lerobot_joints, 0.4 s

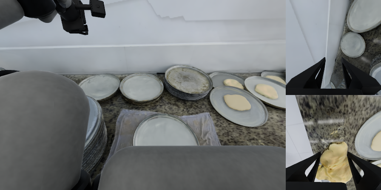R joints -43 111 -68 -90 -4 -31 -45, 231 -570 186, 0 1 -100, 100 -1 0, 75. L joints -33 87 3 -140 6 48 -54, 559 297 491, 77 6 -64, -62 -15 -77, 46. Torso joints 682. Base. Camera 63 60 609, 70 0 -72, 0 -100 -1
{"right_j1.pos": -43.5, "right_j2.pos": 111.3, "right_j3.pos": -68.4, "right_j4.pos": -90.0, "right_j5.pos": -4.4, "right_j6.pos": -30.9, "right_j7.pos": -44.8, "right_grip.pos": 83, "left_j1.pos": -32.9, "left_j2.pos": 87.5, "left_j3.pos": 3.3, "left_j4.pos": -139.9, "left_j5.pos": 6.4, "left_j6.pos": 47.8, "left_j7.pos": -53.9, "left_grip.pos": 51, "t1.pos": 681.8, "forward.pos": 0.0, "left.pos": 0.0, "turn_left.pos": 0.0}

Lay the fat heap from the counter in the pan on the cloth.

{"right_j1.pos": -48.8, "right_j2.pos": 115.6, "right_j3.pos": -72.8, "right_j4.pos": -109.3, "right_j5.pos": -5.6, "right_j6.pos": -17.5, "right_j7.pos": -46.5, "right_grip.pos": 79, "left_j1.pos": -32.9, "left_j2.pos": 87.5, "left_j3.pos": 3.3, "left_j4.pos": -139.9, "left_j5.pos": 6.4, "left_j6.pos": 47.8, "left_j7.pos": -53.9, "left_grip.pos": 50, "t1.pos": 681.8, "forward.pos": 0.0, "left.pos": 0.0, "turn_left.pos": 0.0}
